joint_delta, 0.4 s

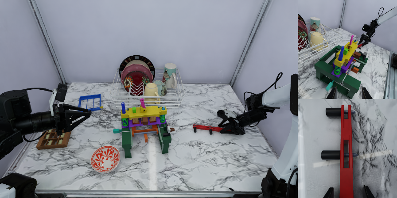R joints -14 114 62 -41 -41 -94, 337 -368 21, 14 65 -75, 98 -19 2, 37. L joints -16 36 28 -8 44 -5, 201 220 258, 48 -86 -19, -82 -51 25, 33. Camera -186 11 652, 77 -1 -64, 0 -100 2

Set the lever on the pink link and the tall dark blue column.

R500508502501504503501 L500500500500500500501
